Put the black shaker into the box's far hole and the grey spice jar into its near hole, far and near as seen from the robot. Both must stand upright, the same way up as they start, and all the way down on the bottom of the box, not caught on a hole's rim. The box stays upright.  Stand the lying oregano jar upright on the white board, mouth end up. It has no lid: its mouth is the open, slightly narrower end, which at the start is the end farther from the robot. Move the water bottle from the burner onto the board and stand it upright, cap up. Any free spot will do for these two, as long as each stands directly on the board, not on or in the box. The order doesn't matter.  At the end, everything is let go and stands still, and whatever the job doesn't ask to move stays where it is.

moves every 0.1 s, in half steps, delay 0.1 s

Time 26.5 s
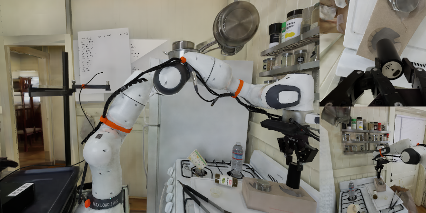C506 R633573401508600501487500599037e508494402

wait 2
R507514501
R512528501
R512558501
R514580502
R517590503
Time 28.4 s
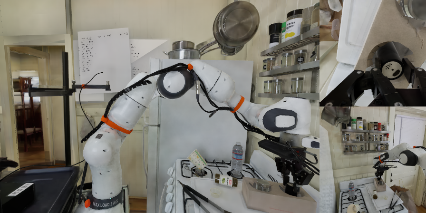C506 R632595401507600500488501599037e511497403

R518516505
R518512505503500496524
R518512505503500496524
R520510504503500496524
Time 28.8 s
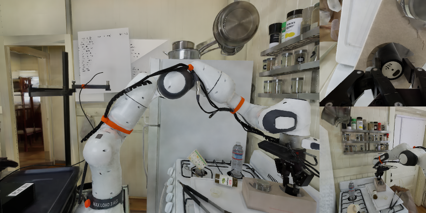C506 R632596401507600501488500599041e512498403

R517510503501498497517
R514510502501498497508
R512506501
R509502500
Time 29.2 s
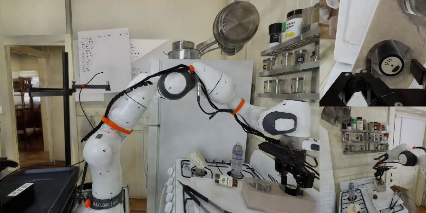C506 R633597402509600501488500599062e512498403

R505498497
R504498498
R499498498
hold
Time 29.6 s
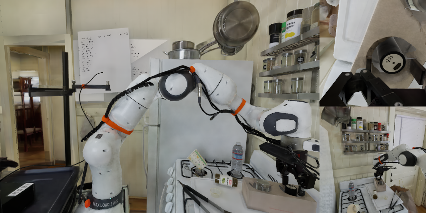C506 R635597401509600501487500599061e513499402

R496500502
R496500502
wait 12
R496478500499502503505
R496454500499502503505
R474434519495508509509
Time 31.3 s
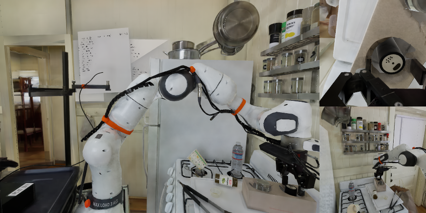C506 R634597402508600501487500599064e513499403

R454418538493514517506
R434436557488520521507
R428458562485524523500
R430480557483524524500
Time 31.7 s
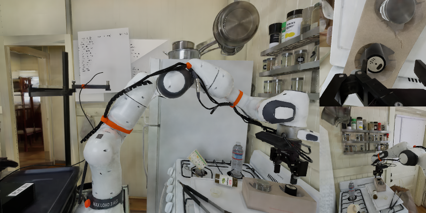C506 R628588408500600501492499600073e511497404

R431494549483524524500
R432498547481526525500
R437496540482524522500
R437496544482524522500
